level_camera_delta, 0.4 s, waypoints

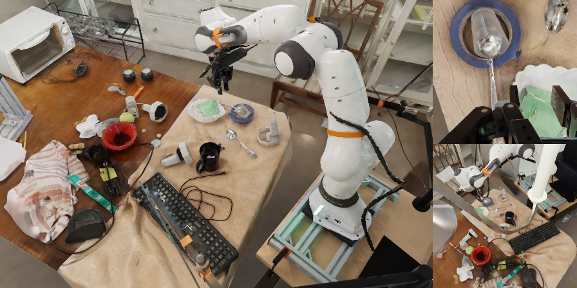R 29 1000 1082, 16 95 -28, -69 -9 -72, 37. Camera 1139, 0 79 62, 100 0 0

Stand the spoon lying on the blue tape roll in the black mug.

R501521544496494497495
